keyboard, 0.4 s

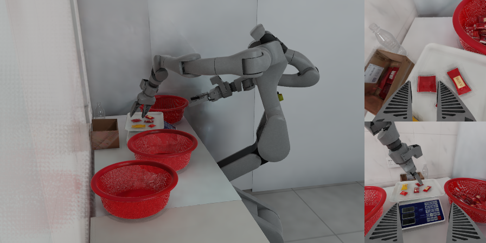R 53 646 2102, -92 38 10, 11 1 99, 119. L -260 722 2088, -43 85 32, 84 24 49, 65. Camera 868, 0 34 94, 100 0 0

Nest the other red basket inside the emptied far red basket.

L> d7 r42 s27 k2 q4 l3
